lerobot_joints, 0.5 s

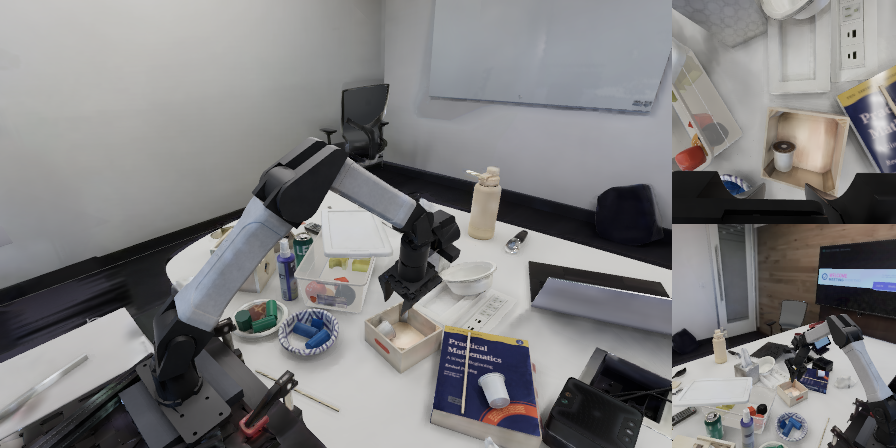R joints -18 137 100 -40 -18 -8, 447 -94 131, 29 23 -93, -10 -96 -27, 47. Camera -105 -469 663, 63 63 -44, 69 -72 -4
{"j1.pos": -17.8, "j2.pos": 137.2, "j3.pos": 100.1, "j4.pos": -40.1, "j5.pos": -18.2, "j6.pos": -7.6, "grip.pos": 64}

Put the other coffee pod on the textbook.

{"j1.pos": -16.8, "j2.pos": 139.6, "j3.pos": 99.0, "j4.pos": -39.0, "j5.pos": -17.4, "j6.pos": -5.1, "grip.pos": 63}
